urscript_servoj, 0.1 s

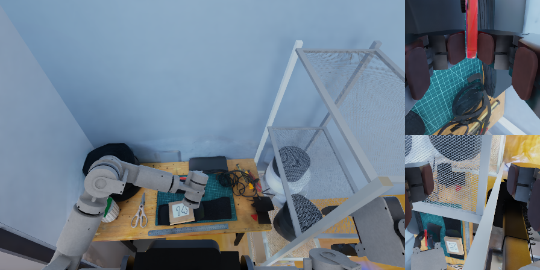R joints 125 64 78 95 -28 100 79, 172 -503 416, 27 1 -96, -96 -1 -27, 101. L joints -42 115 -163 84 -93 -68 -15, 556 -37 69, 63 -8 -77, 77 -10 63, 20. Camera -45 -36 1195, 64 -1 -77, -1 -100 1
servoj([2.1822, 1.1153, 1.3650, 1.6550, -0.4864, 1.7379, 1.3842]) # right
rq_move(0) # right
servoj([-0.7307, 2.0121, -2.8486, 1.4691, -1.6191, -1.1887, -0.2629]) # left
rq_move(206) # left

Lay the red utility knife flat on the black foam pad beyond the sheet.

servoj([2.1772, 1.1173, 1.3673, 1.6504, -0.4830, 1.7366, 1.3852]) # right
servoj([-0.7286, 2.0131, -2.8460, 1.4582, -1.6443, -1.2166, -0.2649]) # left
rq_move(207) # left
